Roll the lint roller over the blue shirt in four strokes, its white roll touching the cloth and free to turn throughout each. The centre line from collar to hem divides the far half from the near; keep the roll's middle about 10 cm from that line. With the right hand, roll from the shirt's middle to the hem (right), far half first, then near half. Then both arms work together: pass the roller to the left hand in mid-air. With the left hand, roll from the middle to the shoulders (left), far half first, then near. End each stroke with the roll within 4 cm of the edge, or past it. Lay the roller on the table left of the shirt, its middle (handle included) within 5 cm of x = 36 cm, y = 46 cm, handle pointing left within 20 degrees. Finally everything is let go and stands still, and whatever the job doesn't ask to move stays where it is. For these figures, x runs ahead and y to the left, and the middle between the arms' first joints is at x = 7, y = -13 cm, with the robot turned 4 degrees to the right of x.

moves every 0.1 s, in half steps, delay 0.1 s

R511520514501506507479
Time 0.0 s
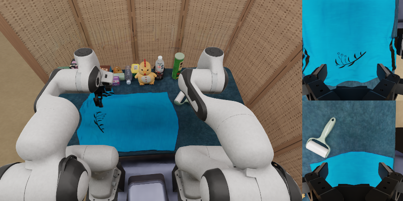C558 R558698379500600503498503400085e558615259 L432701376499600497501497400085e434614260

R523542526503512512479
R533564539505518518483
R537582543503522521492
R537590545503522523500
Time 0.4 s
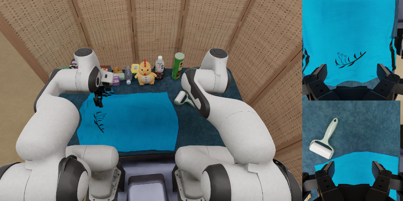C558 R561701382495600505492505400064e558614262 L432701376499600497501498400085e434614260

R534590546502522525500
R533588548503520523500
R533588548503520523500
R533588548504520524500
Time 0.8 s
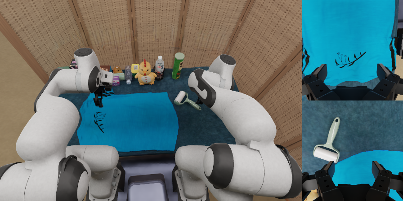C558 R567714390484598509478505402064e561610274 L432701376499600497501497400085e434614260

R531590547504520524500
R529590548505520522500
R526590549503520521500
R522590552504520520500
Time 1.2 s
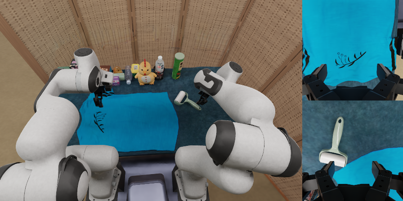C558 R572725395473595514467505406064e563607287 L432701376499600497501498400085e434614260

R522590554502520519500
R523592556502520519500
R523594556503518517500
R519572544502512510500
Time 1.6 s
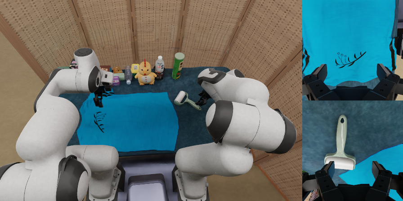C558 R574736401463591520456502410064e565607301 L432701376499600497501498400085e434614260

R517570541502510510500
R509564537503510508500
R508562536502512510500
R507550527502508505500
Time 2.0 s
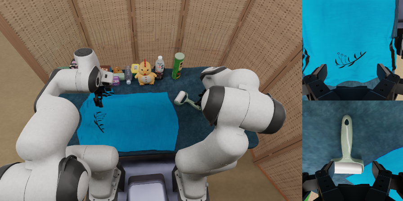C558 R575744406459588524450500413064e564609314 L432701376499600497501498400085e434614260

R505546522
R500540520
R496536518
R494534517
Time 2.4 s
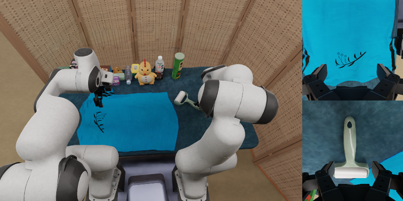C558 R575749407459588525448500415064e563610320 L432701376499600497501498400085e434614260

R494532517
R495532515
R495532515
R494530513
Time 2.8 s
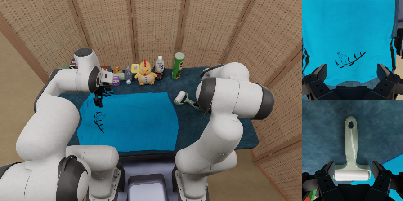C558 R575752409458587525448500415064e562612324 L432701376499600497501498400085e434614260

R497526512
R498520510
R498516508
R498514508
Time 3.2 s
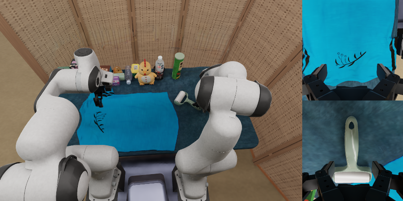C558 R575753409458588524448499414064e562612326 L432701376499600497501498400085e434614260

R498512508
R498512508
R499512506
R500510504
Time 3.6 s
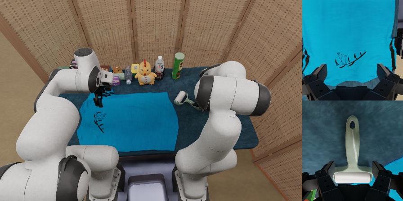C558 R574754410459588525448500414064e562613327 L432701376499600497501498400085e434614260

R501506503
hold
hold
hold
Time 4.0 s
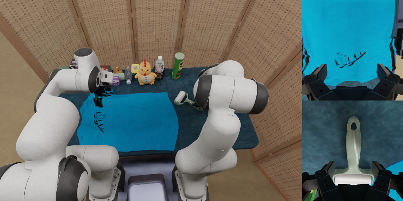C558 R574755410459588525449500414064e561613328 L432701376499600497501498400085e434614260

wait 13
R490512502
R484524506
R481534509
R484536506
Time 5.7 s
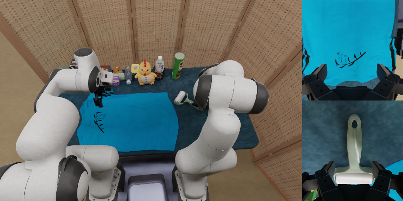C558 R573755411458587526448501415064e561614329 L432701376499600497501498400085e434614260

R487540505496498498489
R490540508497498497489
R492538512497498497493
R492536514
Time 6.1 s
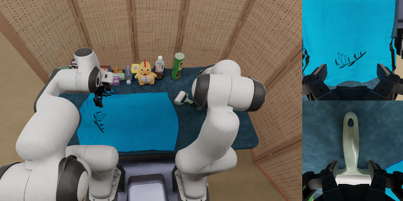C558 R571759411458587526448500415053e560615331 L432701376499600497501498400085e434614260

R493536515
R493536515
R493534515
R494530513
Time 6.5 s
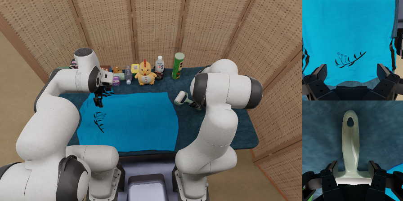C558 R570761412458587526448500415053e560616334 L432701376499600497501498400085e434614260

R497526512
R499520511
R500518509
R500516509
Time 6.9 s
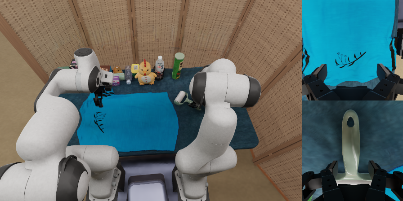C558 R569762412458587525448500415053e559617335 L432701376499600497501498400085e434614260

R498516508
R499516506
R500514504
R501508503
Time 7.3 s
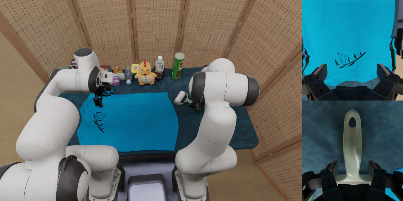C558 R569764413459588525448500414053e559617337 L432701376499600497501498400085e434614260

hold
hold
R500496500
R498496499
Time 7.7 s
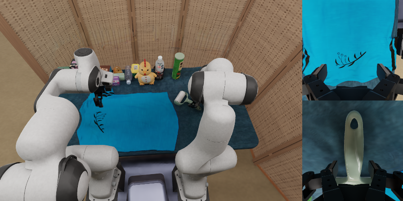C558 R570765413459588524449500414053e559618338 L432701376499600497501498400085e434614260

R499496497
R499496497
R499496497
R499496497
R499496497
R499496497
R499496497
R499496497
R499496497
R499496497
R499496497
R499498497
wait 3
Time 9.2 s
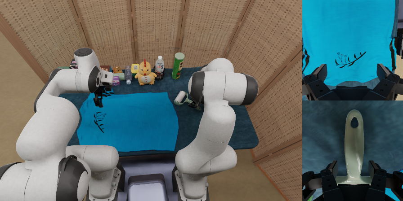C558 R569764413459588525448500414053e559618337 L432701376499600498501498400085e434614260

hold
hold
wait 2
R500500500500500500460
R500500500500500500460
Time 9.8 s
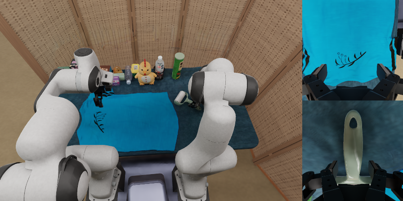C558 R569764413459588525448500414049e559618337 L432701376499600498501498400085e434614260

R500500500500500500460
R500500500500500500461
R500500500500500500470
R500500500500500500475
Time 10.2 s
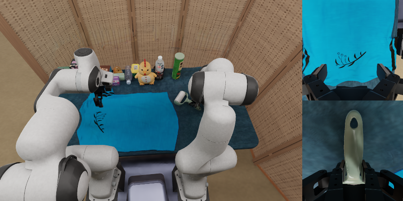C558 R569764413459588525448500414025e559618337 L432701376499600498501498400085e433614260

R502500501500500500475
R502500501500500500475
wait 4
R489474499 L488508512500502487500
R478448499501498498490 L475516521499502473500
R457434498498492495490 L464524532499504460500
R436426495497488492490 L458530540499504453500
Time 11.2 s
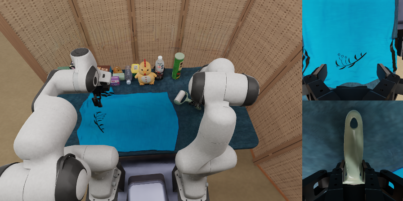C558 R569762413459588525449501414025e559617335 L431702377505600498501498400085e432614261

R417432493496484489490 L457532546497504453500
R408442489494482489490 L460532550497506453500
R406454485493482486490 L463532553497506453500
R406464485493482486490 L464532554497506453500
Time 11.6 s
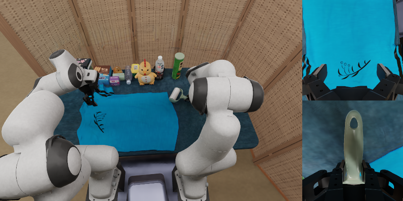C558 R556752414462590520458503409025e557612326 L423706382531595498499498400085e427610272

R407470486493484486490 L463530553497506454500
R409474487495484487490 L462530551495508454500
R411478488496484485490 L462528549495510454500
R410482490496484485490 L460528550495510454500
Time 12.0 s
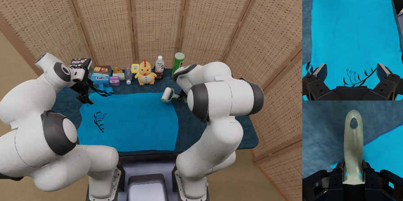C558 R542748413465592515468503405025e555611321 L417710388552585498497499400085e423608287

R410484490494484484490 L459530552495510454500
R409486492494484484490 L456530553495510454500
R408488493496484485490 L455532554497510454500
R409490498496484485490 L452534553497510454500
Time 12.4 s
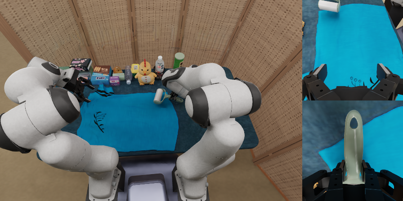C558 R530746411470595511476503403025e553610319 L412713392568573496495499400085e421608304

R409492502496484485490 L450536552497508453500
R408494504496484485490 L446536550497508453500
R407498506496484485490 L456530539498506466500
R407504506493484486490 L470524528498506479500
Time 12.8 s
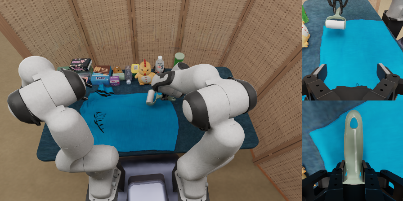C558 R516743410474596508486504401025e550610318 L406716398583556494493500400085e419614326

R405512505493484486490 L485512519499506488500
R406516508492484483490 L496500514502504492500
R406522508492484483490 L499492511501502494500
R406524508490484482490 L499494506502502495500
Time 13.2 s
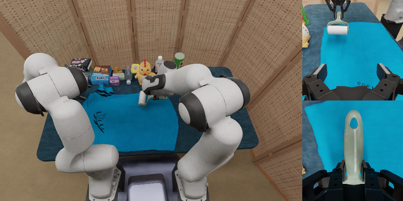C558 R500742409480598505497505400025e546611320 L404719400585552491491499400085e417619335

R405526510490484482490 L498498504
R405528510491484481490
R432526513493490486490 L500504500
R440530512495494487490 L502504501
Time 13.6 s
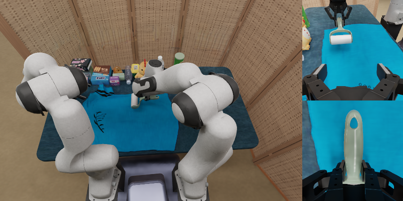C558 R487744409485599502507503400025e540613324 L403718401586550491490500401085e417620336

R449530512494496489490
R453530512494496489490
R462526511496498489490
R466528511495500491490
